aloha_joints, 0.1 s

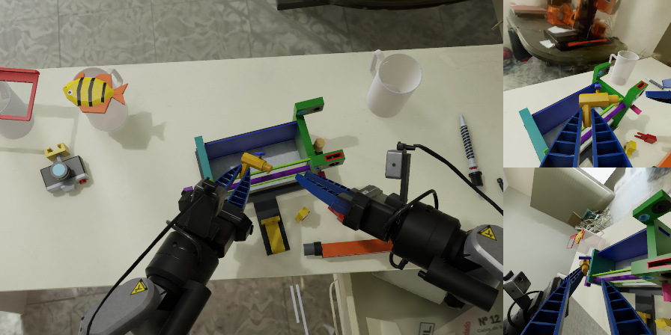R joints -17 -57 41 -104 24 -21 36, 389 -52 198, 50 85 -18, 33 -38 -86, 41. L joints -3 38 -43 -122 -30 31 27, 404 53 168, 85 -45 -29, -42 -90 14, 11. Camera 138 31 1125, 28 1 -96, 2 -100 0
[-0.055, 0.669, -0.750, -2.125, -0.531, 0.547, 0.468, 0.11, -0.292, -0.993, 0.722, -1.808, 0.413, -0.366, 0.632, 0.40]

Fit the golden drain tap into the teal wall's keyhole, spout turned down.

[-0.119, 0.668, -0.793, -2.105, -0.499, 0.515, 0.486, 0.00, -0.292, -0.993, 0.722, -1.808, 0.413, -0.366, 0.632, 0.41]
